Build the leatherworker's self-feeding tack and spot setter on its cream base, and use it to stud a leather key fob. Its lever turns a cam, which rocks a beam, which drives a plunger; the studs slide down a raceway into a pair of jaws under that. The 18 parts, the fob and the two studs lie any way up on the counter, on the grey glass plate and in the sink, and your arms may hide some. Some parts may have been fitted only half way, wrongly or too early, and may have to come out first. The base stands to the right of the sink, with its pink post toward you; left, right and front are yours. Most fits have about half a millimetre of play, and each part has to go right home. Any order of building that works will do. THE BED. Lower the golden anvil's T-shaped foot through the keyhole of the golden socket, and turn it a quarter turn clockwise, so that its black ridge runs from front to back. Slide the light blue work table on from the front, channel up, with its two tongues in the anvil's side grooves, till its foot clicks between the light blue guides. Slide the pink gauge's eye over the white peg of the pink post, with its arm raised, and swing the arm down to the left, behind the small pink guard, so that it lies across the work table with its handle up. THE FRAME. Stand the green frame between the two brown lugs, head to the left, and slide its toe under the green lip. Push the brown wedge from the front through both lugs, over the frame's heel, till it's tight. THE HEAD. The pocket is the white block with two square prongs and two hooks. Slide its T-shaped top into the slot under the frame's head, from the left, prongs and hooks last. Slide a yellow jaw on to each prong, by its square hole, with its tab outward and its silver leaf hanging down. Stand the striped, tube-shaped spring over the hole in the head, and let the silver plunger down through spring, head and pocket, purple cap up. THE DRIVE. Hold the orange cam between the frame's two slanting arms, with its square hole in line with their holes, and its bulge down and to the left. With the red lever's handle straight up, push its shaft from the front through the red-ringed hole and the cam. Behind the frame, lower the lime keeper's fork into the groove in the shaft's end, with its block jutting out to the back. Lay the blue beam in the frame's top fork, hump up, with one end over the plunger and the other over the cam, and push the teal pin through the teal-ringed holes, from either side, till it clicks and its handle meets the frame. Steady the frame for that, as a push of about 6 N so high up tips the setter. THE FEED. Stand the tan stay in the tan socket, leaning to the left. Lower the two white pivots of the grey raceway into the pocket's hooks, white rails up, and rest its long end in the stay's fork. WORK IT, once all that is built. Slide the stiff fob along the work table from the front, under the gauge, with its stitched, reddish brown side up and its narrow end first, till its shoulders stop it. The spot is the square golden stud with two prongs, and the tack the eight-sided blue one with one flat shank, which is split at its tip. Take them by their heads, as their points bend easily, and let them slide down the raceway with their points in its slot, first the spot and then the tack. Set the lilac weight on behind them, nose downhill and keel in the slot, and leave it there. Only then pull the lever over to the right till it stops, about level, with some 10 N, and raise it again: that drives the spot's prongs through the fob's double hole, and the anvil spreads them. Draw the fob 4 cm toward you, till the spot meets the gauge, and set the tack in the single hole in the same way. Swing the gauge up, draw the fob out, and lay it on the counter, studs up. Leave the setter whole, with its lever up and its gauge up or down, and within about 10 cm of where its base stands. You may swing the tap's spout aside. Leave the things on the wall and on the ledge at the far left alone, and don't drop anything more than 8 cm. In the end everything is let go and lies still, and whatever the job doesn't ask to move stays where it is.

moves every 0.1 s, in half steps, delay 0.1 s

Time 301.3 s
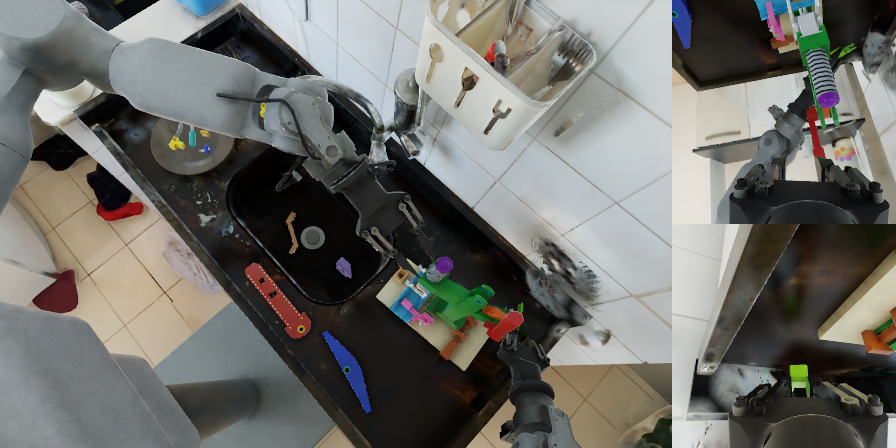C570 R596721277522558578406491534018e542608171 L535651287563547439576480562033e401609355

R497464476498518518490 L427504516515508502500
R502468473497518517490 L428504523516508499500e436496505
R514468474497518517490 L430506527516508499500e435498503
R518470472497518517490 L432504530516506499500
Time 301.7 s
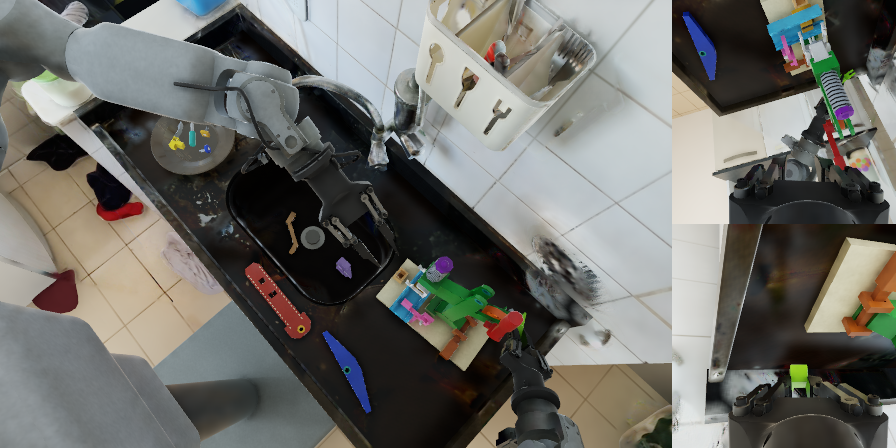C570 R595716272524564573413480545018e539603162 L521652291559555441579473555033e389606356

R521470481497518517490 L438502536517508501500
R517470489495518518490 L443502545517510501500
R517468498497518517490 L449502550518508499500
R518466508497518517490 L458504561518506499500
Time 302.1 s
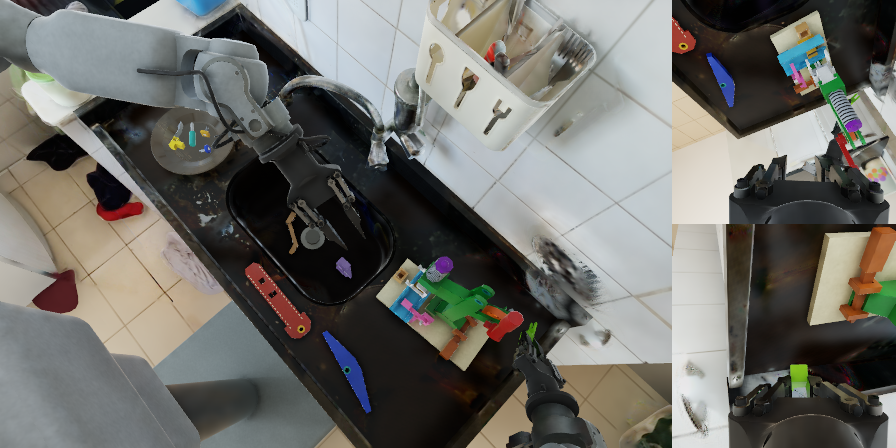C570 R598711269523571567423471557018e538601159 L508653299556562444582467546033e378604356

R515470513497516517490 L466504567517508501500
R516468520497516517490 L473504574517506501500
R519466523494520520490 L487502548508502500500
R520460528492524524490 L498500518e494510500
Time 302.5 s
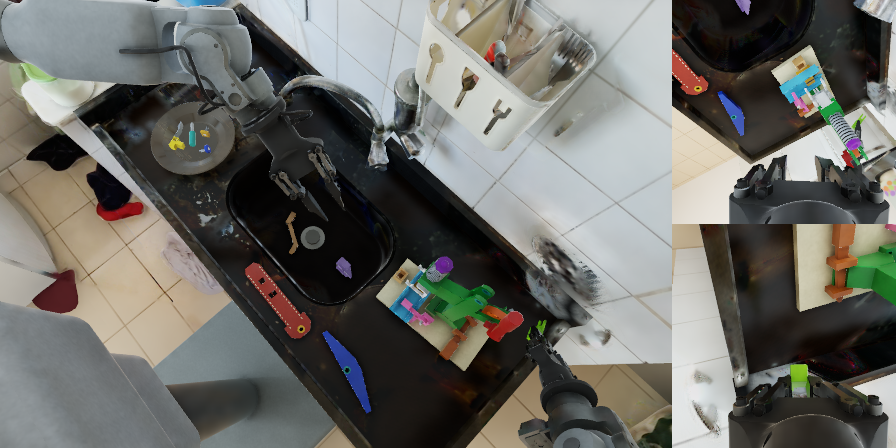C570 R600706270521576561436464568018e538598161 L502653311553568449585462537033e372602355

R519454532493524525490 L500504503e500510500
R519454532495524524490
R515458525492524524490
R508460517492524524490
